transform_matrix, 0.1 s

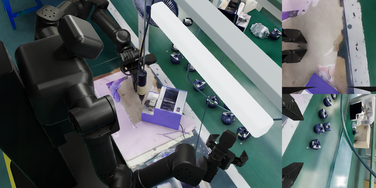R 489 -440 159, 75 32 -57, 40 -92 0, 108. L 330 88 14, 4 0 -100, -13 -99 0, 17. Camera -82 -717 1238, 28 51 -82, 88 -48 0
right matrix: 0.525 0.398 0.752 0.489 0.232 -0.917 0.323 -0.440 0.819 0.005 -0.574 0.159; gripper: 0.108
left matrix: 0.991 -0.127 0.036 0.330 -0.127 -0.992 -0.004 0.088 0.036 -0.001 -0.999 0.014; gripper: 0.017

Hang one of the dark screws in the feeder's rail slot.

left matrix: 0.991 -0.127 0.036 0.332 -0.127 -0.992 -0.002 0.089 0.036 -0.002 -0.999 0.014; gripper: 0.006
